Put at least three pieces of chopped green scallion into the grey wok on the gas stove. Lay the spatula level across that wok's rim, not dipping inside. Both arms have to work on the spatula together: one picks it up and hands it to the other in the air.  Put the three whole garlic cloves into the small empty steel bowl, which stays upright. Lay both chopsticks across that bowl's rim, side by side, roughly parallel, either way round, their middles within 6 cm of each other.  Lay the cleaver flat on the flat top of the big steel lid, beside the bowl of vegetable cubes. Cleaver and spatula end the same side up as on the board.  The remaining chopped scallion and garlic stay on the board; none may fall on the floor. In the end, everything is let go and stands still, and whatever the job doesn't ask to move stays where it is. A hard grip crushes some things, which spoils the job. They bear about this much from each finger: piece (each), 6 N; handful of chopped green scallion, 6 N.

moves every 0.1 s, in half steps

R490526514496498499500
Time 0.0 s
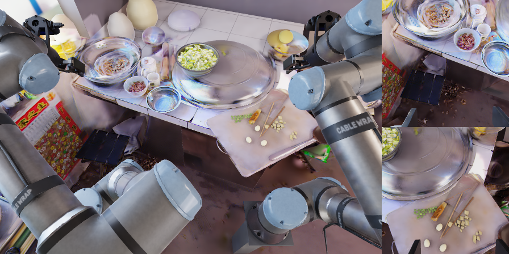C555 R588629396502587549600498499087 L399629395500588547600500501088

R463594544486494498500
R427698574469486498500
R431686566471486499500
R408776567459482497500
R430718544468486498500
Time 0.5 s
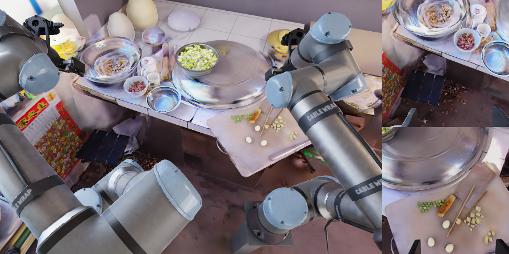C555 R579653405501593537600497505087 L399629395500588547600500501088

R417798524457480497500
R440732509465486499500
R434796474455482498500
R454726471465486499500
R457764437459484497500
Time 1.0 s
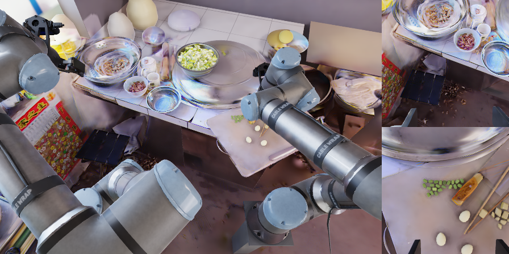C555 R569692406499598517599498514087 L399629395500588547600500501088

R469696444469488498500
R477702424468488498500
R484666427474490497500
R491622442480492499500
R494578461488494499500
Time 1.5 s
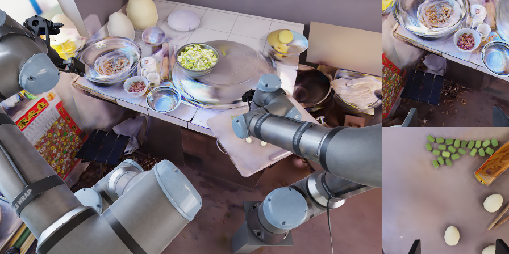C555 R566720396500600502598500520087 L399629395500588547600500501088

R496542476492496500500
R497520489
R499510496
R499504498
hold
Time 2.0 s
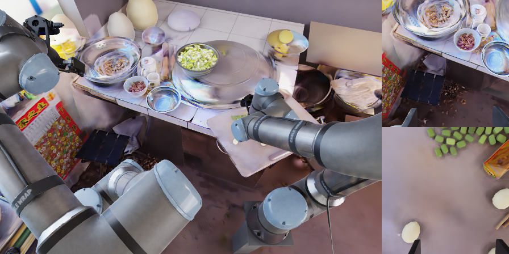C555 R566724394500600500598500521087 L399629395500588547600500501088

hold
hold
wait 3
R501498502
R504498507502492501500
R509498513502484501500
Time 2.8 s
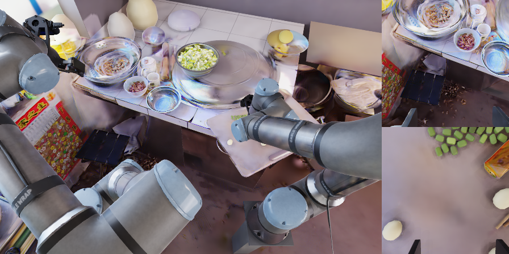C555 R566724394500600499598500522087 L399629395500588547600500501088

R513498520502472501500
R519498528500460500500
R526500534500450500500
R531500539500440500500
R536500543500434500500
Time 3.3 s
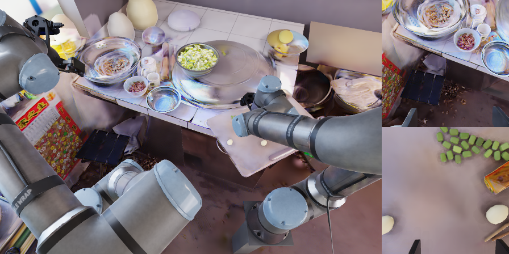C555 R569724398500600500591500542087 L399629395500588547600500501088

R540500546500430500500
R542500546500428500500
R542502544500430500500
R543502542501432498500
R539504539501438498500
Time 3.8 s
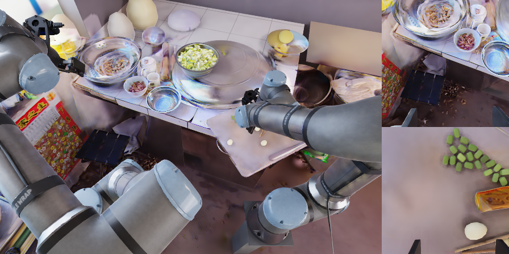C555 R574724404500600500572500570087 L399629395500588547600500501088

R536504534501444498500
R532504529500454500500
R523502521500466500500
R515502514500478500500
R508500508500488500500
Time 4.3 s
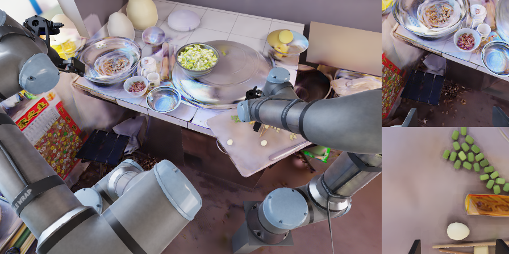C555 R579724409500600500552500586087 L399630395500588547600500501088

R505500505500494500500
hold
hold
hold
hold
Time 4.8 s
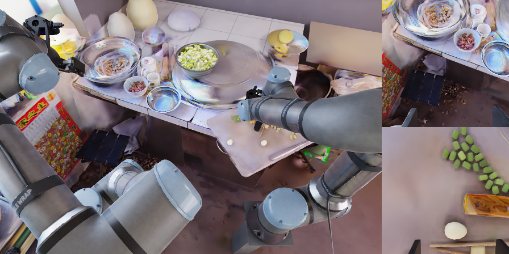C555 R579724409500600500550500587087 L399630395500588547600500501088

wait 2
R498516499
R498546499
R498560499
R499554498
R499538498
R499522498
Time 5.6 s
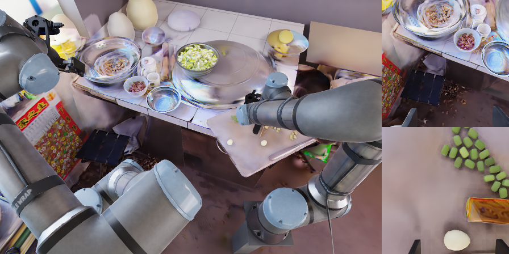C555 R579731409500600500550500587087 L399630395500588547600500501088

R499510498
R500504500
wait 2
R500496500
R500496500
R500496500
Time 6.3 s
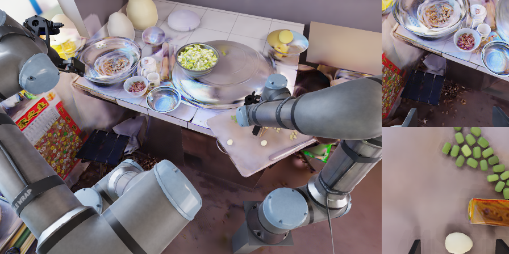C555 R579732409500600500550500587087 L399630395500588547600500501088

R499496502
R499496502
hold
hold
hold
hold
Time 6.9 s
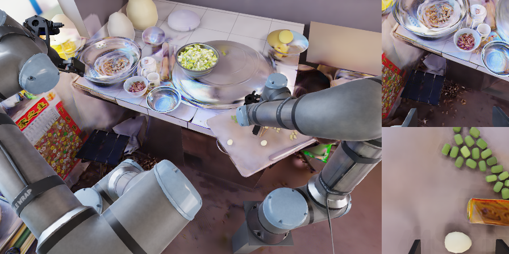C555 R579731409500600500550500587087 L399630395500588547600500501088

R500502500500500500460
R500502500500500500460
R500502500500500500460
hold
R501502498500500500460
